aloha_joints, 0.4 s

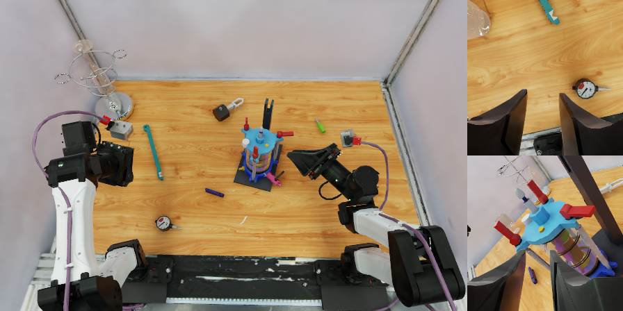R joints 8 67 11 66 -36 42, 284 -143 204, 71 69 13, 61 -51 -60, 26. L joints 15 56 61 -63 16 25, 217 325 203, 55 -15 -82, -26 -97 0, 30. Camera -163 7 962, 50 3 -86, 2 -100 -2
[0.255, 0.986, 1.068, -1.097, 0.284, 0.442, 0.32, 0.144, 1.171, 0.186, 1.158, -0.628, 0.740, 0.28]

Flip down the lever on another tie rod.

[0.255, 0.986, 1.068, -1.097, 0.284, 0.442, 0.33, 0.521, 1.006, 0.130, 1.052, -0.177, 0.096, 0.28]
